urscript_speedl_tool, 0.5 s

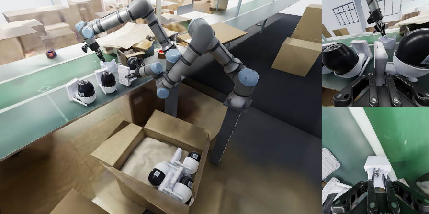R -506 647 1359, 33 94 10, -29 0 96, 30. L -258 667 1115, -77 47 43, 55 15 82, 25. Camera 756, 0 66 75, 100 0 0

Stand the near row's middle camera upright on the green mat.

speedl(in_tool([0.000, 0.000, 0.000, 0.00, 0.00, 0.00]), a=5) # right
rq_move(254) # right
speedl(in_tool([-0.012, 0.002, 0.004, 0.00, 0.05, -0.03]), a=5) # left
rq_move(255) # left
